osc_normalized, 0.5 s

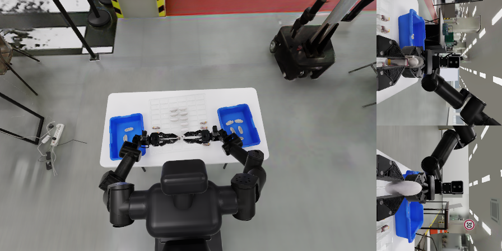R 382 -15 163, -1 100 1, 100 1 0, 22. L 381 42 168, 2 -100 -2, -100 -2 -2, 12. Camera 6 -22 1328, 37 -2 -93, -5 -100 0

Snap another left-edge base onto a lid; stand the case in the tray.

[0.000, 0.000, 0.000, 0.000, 0.000, 0.000, 1.00, 0.004, -0.043, 0.020, 0.000, 0.000, 0.000, 1.00]
